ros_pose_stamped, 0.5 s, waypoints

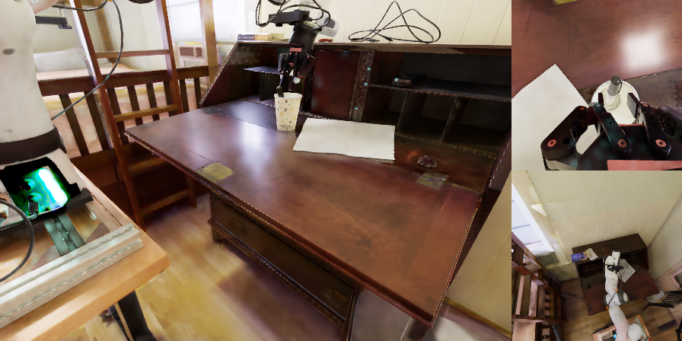R 627 -174 140, -37 9 -92, 26 97 -1, 42. Camera -34 -640 281, 65 59 -48, 67 -74 -1
pose: {position: {x: 0.6268, y: -0.1745, z: 0.1404}, orientation: {x: -0.128, y: -0.972, z: -0.019, w: 0.194}}
gripper: {position: 0.0425}

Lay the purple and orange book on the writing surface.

pose: {position: {x: 0.6706, y: -0.1257, z: 0.2313}, orientation: {x: -0.112, y: -0.993, z: -0.015, w: 0.040}}
gripper: {position: 0.0421}
